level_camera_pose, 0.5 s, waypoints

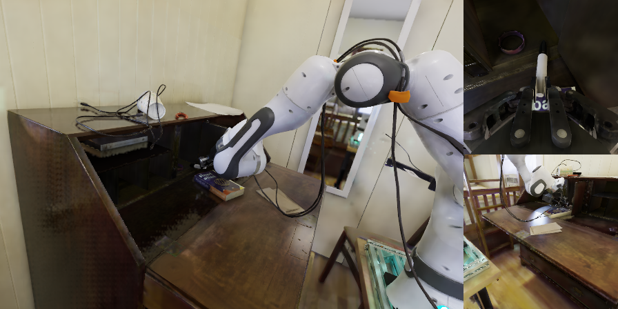R -57 374 895, -45 70 56, 76 -2 65, 15. Camera 428, 5 32 95, 99 -17 0
R486594474455570556576498565015

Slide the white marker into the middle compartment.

R482588476452564559578500563000
